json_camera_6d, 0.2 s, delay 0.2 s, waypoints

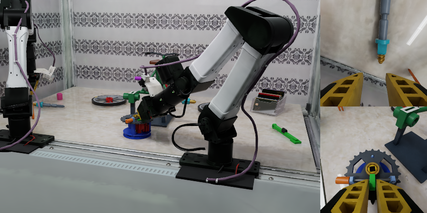R -50 26 1124, -58 38 72, 72 -17 67, 8. L -520 -57 1456, -1 95 31, 12 31 -94, 30. Camera 398, 1 -96 -27
{"right": {"position": [-0.050, 0.026, 1.124], "rotation": [-0.378, -0.910, 0.172, 0.722, -0.173, 0.670], "gripper": 0.008}, "left": {"position": [-0.520, -0.057, 1.456], "rotation": [0.993, -0.031, 0.113, 0.117, 0.310, -0.943], "gripper": 0.030}}

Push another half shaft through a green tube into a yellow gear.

{"right": {"position": [-0.050, 0.031, 1.122], "rotation": [-0.378, -0.909, 0.173, 0.722, -0.173, 0.670], "gripper": 0.000}, "left": {"position": [-0.502, -0.054, 1.450], "rotation": [0.993, -0.091, 0.074, 0.096, 0.276, -0.956], "gripper": 0.031}}
